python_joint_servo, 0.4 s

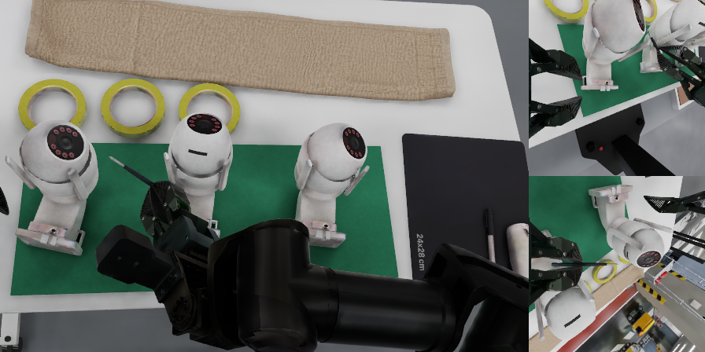R joints -40 -31 75 -127 -56 61 -61, 404 36 113, 78 28 -56, 60 -61 52, 7. L joints -39 70 -55 -101 13 3 -71, 364 254 94, -14 -50 -85, -97 25 2, 33. Camera 152 -3 851, 35 -15 -93, -5 -99 14
right.servo_j([-0.698, -0.533, 1.315, -2.216, -0.969, 1.063, -1.057])
right.gripper.move(0.007)
left.servo_j([-0.689, 1.217, -0.963, -1.755, 0.227, 0.058, -1.239])
left.gripper.move(0.033)

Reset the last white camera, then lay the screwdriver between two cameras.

right.servo_j([-0.739, -0.511, 1.388, -2.188, -0.898, 1.091, -1.041])
right.gripper.move(0.000)
left.servo_j([-0.695, 1.203, -0.959, -1.692, 0.233, 0.000, -1.266])
left.gripper.move(0.034)
